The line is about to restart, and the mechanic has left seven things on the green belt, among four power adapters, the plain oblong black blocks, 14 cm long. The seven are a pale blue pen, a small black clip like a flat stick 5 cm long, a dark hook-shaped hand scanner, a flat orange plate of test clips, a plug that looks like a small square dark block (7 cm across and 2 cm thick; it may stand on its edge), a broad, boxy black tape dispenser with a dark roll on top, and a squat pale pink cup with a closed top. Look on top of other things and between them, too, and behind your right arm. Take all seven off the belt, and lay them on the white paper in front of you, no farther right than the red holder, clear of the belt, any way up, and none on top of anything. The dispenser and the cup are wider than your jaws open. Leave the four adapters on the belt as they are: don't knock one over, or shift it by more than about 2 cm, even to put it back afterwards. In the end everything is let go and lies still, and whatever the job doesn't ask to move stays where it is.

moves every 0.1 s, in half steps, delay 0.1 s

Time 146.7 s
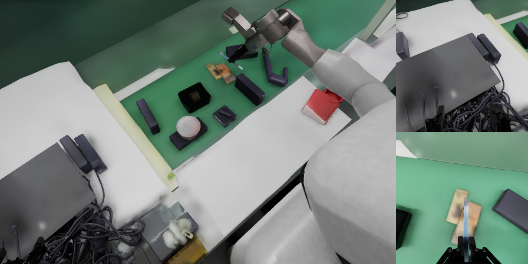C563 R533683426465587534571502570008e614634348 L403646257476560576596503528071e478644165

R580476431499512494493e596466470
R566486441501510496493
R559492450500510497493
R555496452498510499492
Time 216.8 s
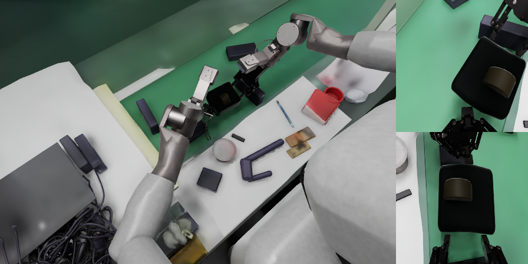C563 R537687391449585485448484584049e630607351 L509690375529572563590502456000e465646257

R511490473 L556484489502504494500
R511490473 L556482489502504494500e502498504
R511492473 L556482489504506495500e499496504
R510490472498496506500 L551484488504506498500
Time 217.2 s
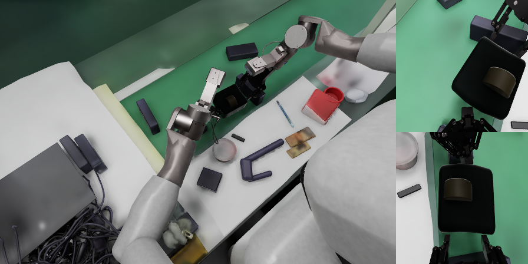C563 R543687388450585485448484584049e635606348 L515690373529573562590501457000e466647256

R508490471498496506500 L551484488504504495500
R511492470 L554486487502504494500
R500492477 L543484494502506494500e498494506
R500492477 L545484493504506495500e495490506
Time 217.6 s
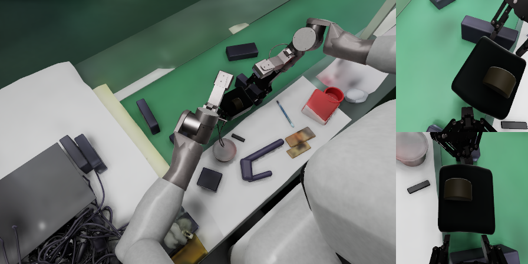C563 R548687386449585485448484584049e639605345 L520690370529573562590501456000e467649256

R503490474 L544484490504504498500
R508492471 L551486488504504495500
R511494470 L554486487502506494500
R510494472 L553486486502506494500e503498505
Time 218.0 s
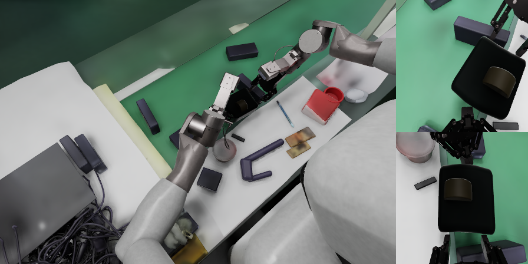C563 R552687384449585485448483584049e642604343 L524690368529573562590502456000e467648256

R511494470 L553488486504504495500e502496507
R508494471 L551488488505504497500
R508494471 L550488486503504497500
R511496470 L553488486502504494500
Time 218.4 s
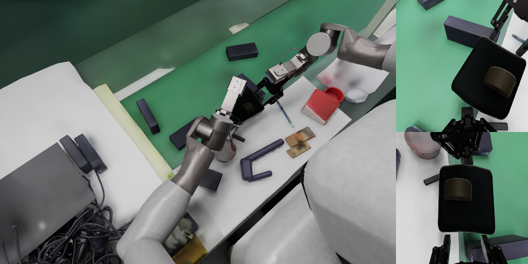C563 R557688381449585485448483584049e646602339 L529691366529572563590502456000e468649256

R511498470 L555488486502506494500e504496508
R510498472 L553490486502504494500e500492510
R507496472499498504500 L550488489505504497500
R508498471 L551488488504506495500
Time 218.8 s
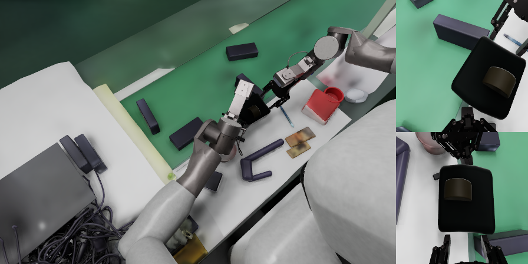C563 R563689379449585485448483584049e649601336 L535692363529573562590501456000e469649257

R511502470 L553492486502506494500
R510502472496496505500 L551492485504504495500
R508502471496496505500 L551494485e508498509
R507504472 L550496486502504494500e504494511
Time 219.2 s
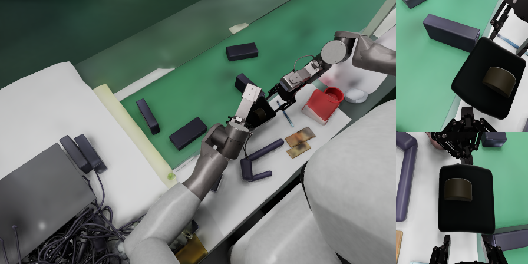C563 R568690376449585486449483584049e652599332 L540693361530572562590502456000e471651257

R505506475 L546498488503504497500
R503508474499496504500 L546502488
R504510473 L547504487502504494500
R496512476498496506500 L539506490502504494500e505498507
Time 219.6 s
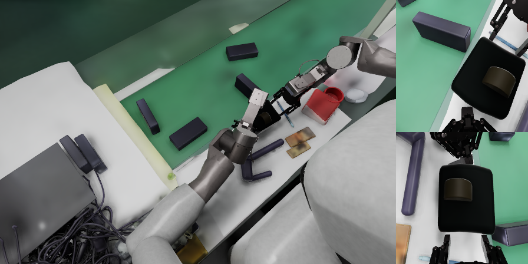C563 R573693374450585486448483584049e653598330 L545696358530572563589502455000e472651257

R491512480498496506500 L532506495501504496500e502494510
R488514483498496506500 L529508496
R488518483496496505500 L529510496504504495500
R485514483496496505500 L527506499504502495500
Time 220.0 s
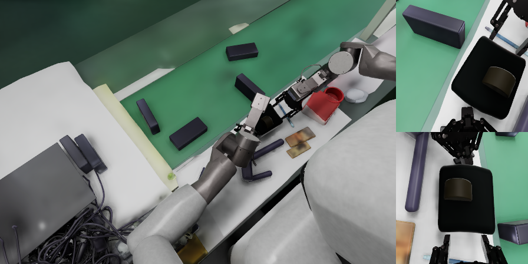C563 R575697373449585486449483584049e653598330 L547700357530572562589502455000e473651258

R481506485499496504500 L523502498
R485504490499496504500 L515498497
R489506491498496506500 L509504492
R497508495498496506500 L502506488
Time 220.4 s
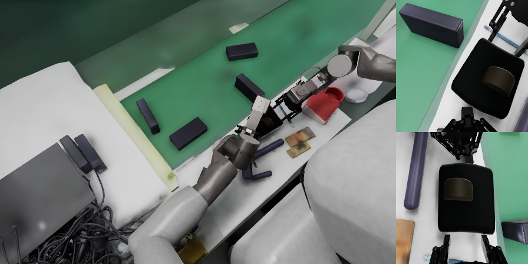C563 R576700373449585486448483584049e653599331 L548702357530571563589502455000e473651257

R504508498 L495508483
R510502503 L493502484
R513496506 L487498487
R509482505 L493486489
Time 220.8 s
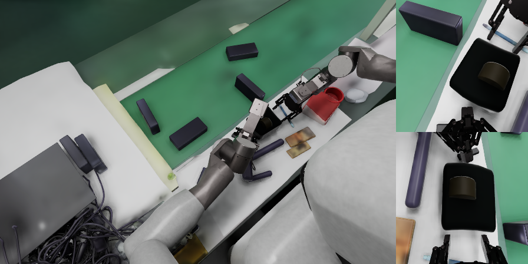C563 R576701372448584484447483583049e652599332 L547702355532571563589501454000e471652255

R503472505 L495474493
R499466504 L498468496
R497470503 L498472499
R502470504500502500521 L498474496
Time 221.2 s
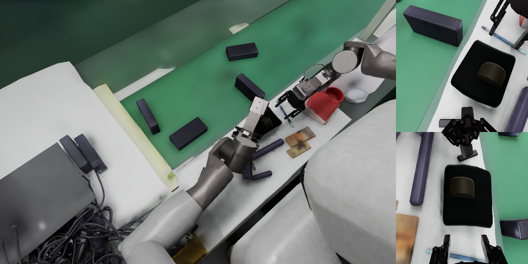C563 R578696373448584484447483583049e654598330 L546697354532571563589501454000e469651254

R505470504500502500521 L496472492
R505468507502500501514 L495470491e485486503
R503470505 L496474492e482484506
R503470505 L494474492500502500540
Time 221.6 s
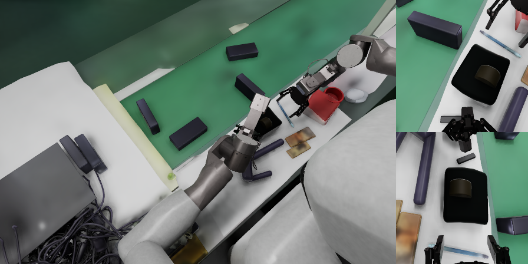C563 R579691373448584484447483583069e655597327 L546692353532571563589500454000e468650255

R505470504 L496474489500502500540
R506468505 L494470492500500500540
R506470505 L496474492500500500540
R502482504 L497484495500500500530e489488504
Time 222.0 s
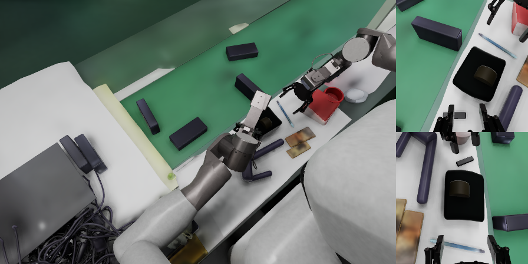C563 R581685374448584484447483583069e657596325 L545686351533571563589500454052e466648255

R500492503 L498496496500500500517e491488505
L498500499500500503505
L500504497
L503502497
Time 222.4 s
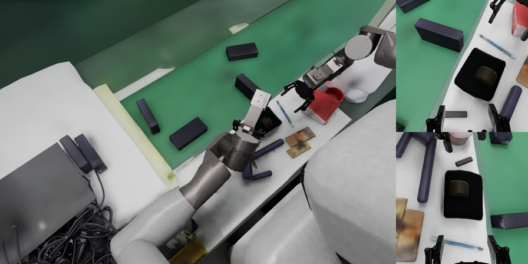C563 R581685374448584484447483583069e657596324 L544685351532571563589501454069e465647255

hold
hold
hold
hold
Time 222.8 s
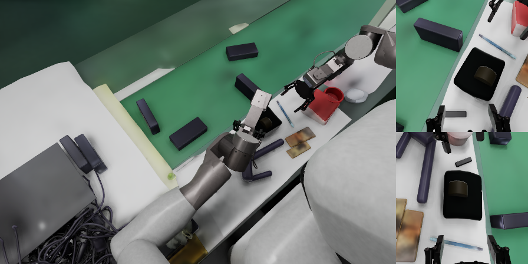C563 R581684374448584484447483583069e657596324 L544685351532571563589500454069e465647256

hold
hold
hold
hold
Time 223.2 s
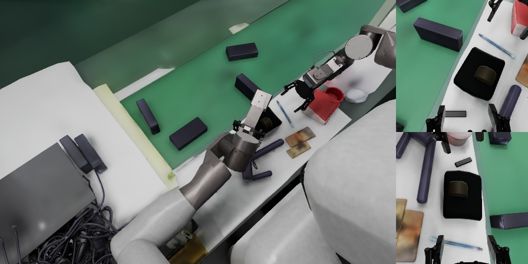C563 R581684374448584484447483583069e657596324 L544685351532571563589501454069e465647256

hold
hold
hold
hold
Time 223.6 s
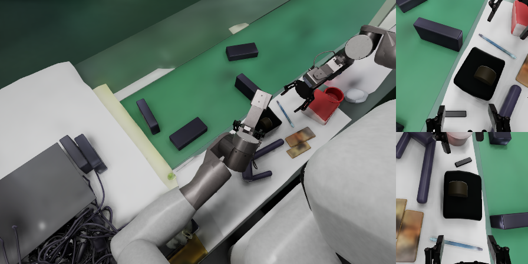C563 R581684374448584484447483583069e657596324 L544685351532571563589501454069e465647256

hold
hold
hold
hold
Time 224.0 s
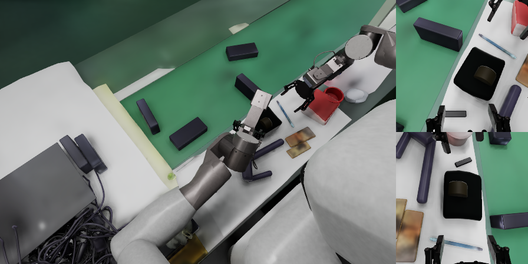C563 R581684374448584484447483583069e657596324 L544685351532571563589501454069e465647256

done
